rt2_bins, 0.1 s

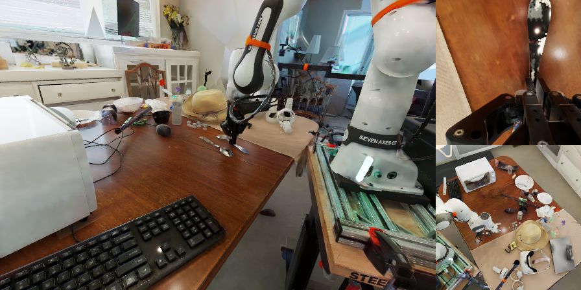R 408 -128 17, 0 0 -100, 59 80 0, 9. Camera 248 651 356, 25 -87 -42, -95 -31 8

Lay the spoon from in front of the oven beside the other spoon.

0 128 128 128 128 128 128 254
